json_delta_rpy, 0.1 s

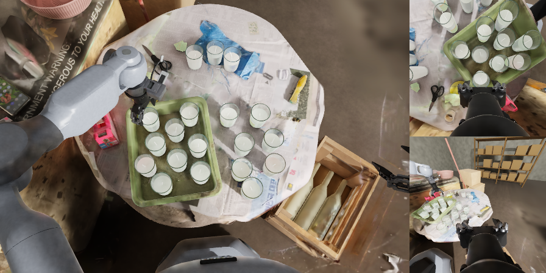R 306 -459 321, 77 28 -58, 37 -93 4, 90. L 581 174 96, 0 1 -100, -87 50 1, 84. Camera 130 19 1038, 35 -3 -94, -10 -100 0

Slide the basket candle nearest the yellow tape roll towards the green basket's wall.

{"left": {"position": {"x": -1.4, "y": -1.4, "z": -3.9}, "rotation": {"roll": -0.6, "pitch": -0.1, "yaw": -0.3}, "grip": 0.59}}
